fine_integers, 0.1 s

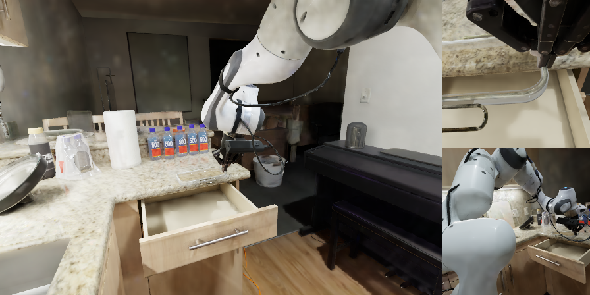R 734 53 63, 39 6 -92, -7 -99 -10, 3. Camera 9 418 356, 87 -42 -25, -44 -90 -3
73447,5348,6257,-29939,1385,-6030,349

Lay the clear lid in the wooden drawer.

68229,7231,5226,-29970,1703,-5768,0
